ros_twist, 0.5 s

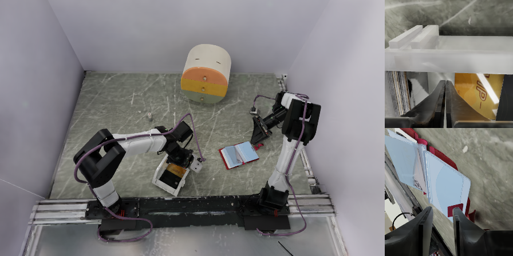R 289 -303 37, -27 74 -61, 21 -58 -79, 23. L 185 34 28, -16 -42 -89, -86 50 -8, 0. Camera -175 35 938, 51 -5 -86, -3 -100 4

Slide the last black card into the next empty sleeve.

right_twist: {linear: {x: 0.000, y: 0.000, z: 0.000}, angular: {x: 0.00, y: 0.00, z: 0.00}}
right_gripper: {position: 0.024}
left_twist: {linear: {x: -0.006, y: 0.003, z: -0.001}, angular: {x: 0.00, y: 0.00, z: 0.00}}
left_gripper: {position: 0.000}
